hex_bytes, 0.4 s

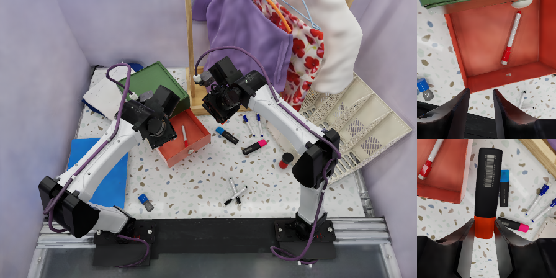R 44 764 501, -34 88 33, 68 -1 74, 27. L -135 761 410, -6 90 44, 89 -15 43, 32. Camera 973, 1 88 48, 100 -1 0

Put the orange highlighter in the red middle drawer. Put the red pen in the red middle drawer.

8AA57F93179F7C68C9FFF6BE64A79C6A49AF8ED8AC
